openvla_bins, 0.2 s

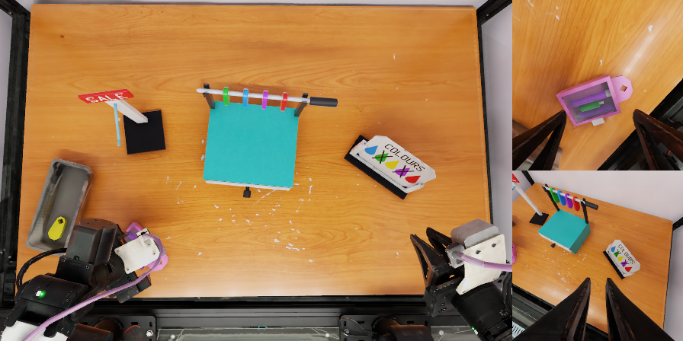R 250 103 471, -26 -59 77, 94 -35 5, 18. L -263 183 685, 10 1 100, 51 86 -6, 88. Camera 755, 2 -8 -100

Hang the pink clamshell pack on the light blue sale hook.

128 128 128 128 128 128 51 130 129 129 128 126 165 254
